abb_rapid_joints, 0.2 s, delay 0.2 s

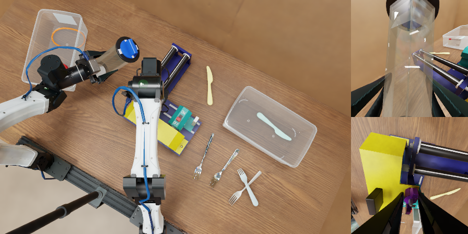R joints 31 128 129 -91 1 -66, 380 -40 162, 0 -2 -100, 99 10 0, 29. L joints 3 90 40 40 35 26, 438 173 190, 82 -54 -20, -58 -76 -29, 65. Camera 271 -180 959, 14 8 -99, 49 -87 0
T_ROB_R: MoveAbsJ [30.5,127.7,129.4,-90.6,0.7,-66.3], vmax, fine, tool0;
T_ROB_R: g_MoveTo 28.7;
T_ROB_L: MoveAbsJ [3.2,90.2,39.8,40.2,35.5,26.2], vmax, fine, tool0;
T_ROB_L: g_MoveTo 64.5;

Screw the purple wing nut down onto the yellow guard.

T_ROB_R: g_MoveTo 16.3;
T_ROB_L: g_MoveTo 24.2;
